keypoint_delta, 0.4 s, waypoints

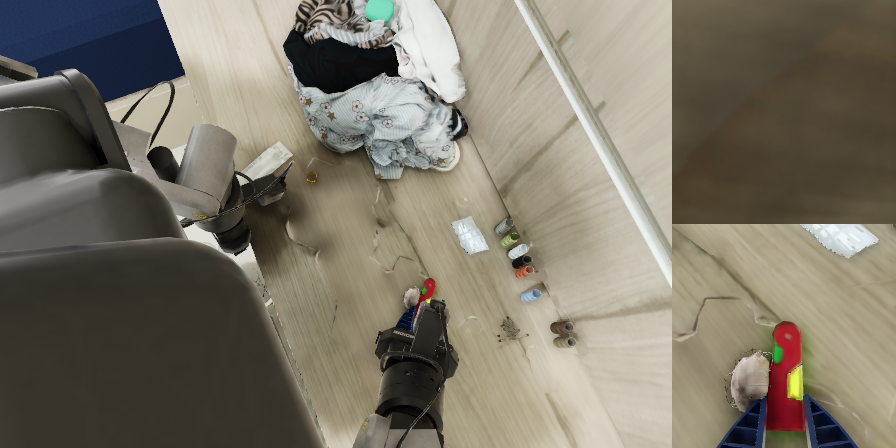R 140 896 63, 22 72 66, 96 -2 -29, 22. L -193 966 214, -4 100 -9, 60 -5 -80, 3. Camera 909, 0 97 24, 100 0 0

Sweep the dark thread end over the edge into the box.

R463500525507498496465499512 L500500500497500504503500496
